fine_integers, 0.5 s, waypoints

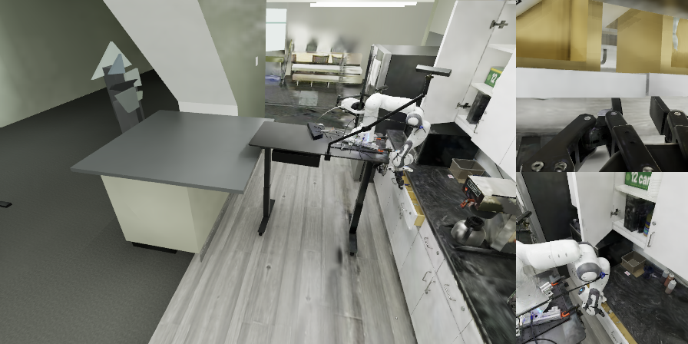R 387 -96 -66, 32 -30 -90, 10 -93 35, 34. Camera -323 -2318 1355, -24 81 -54, 96 28 0
38695,-9569,-6650,27663,2188,4313,3363

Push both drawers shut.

45143,-8909,-6484,26858,2318,6911,3272
